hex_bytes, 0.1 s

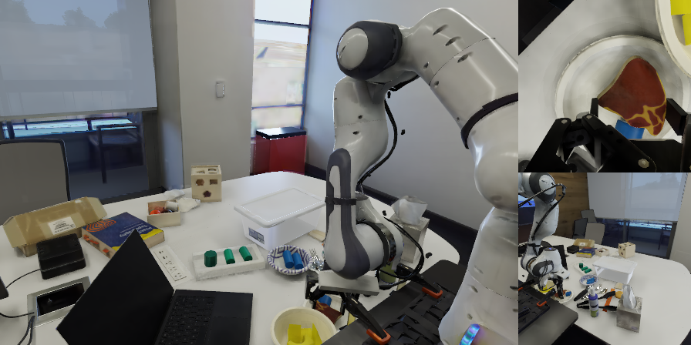R 207 643 688, -5 100 0, -100 -5 6, 73. Camera 664, 1 34 94, 100 -3 0

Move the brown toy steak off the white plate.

79485B78E80D8007A99E9
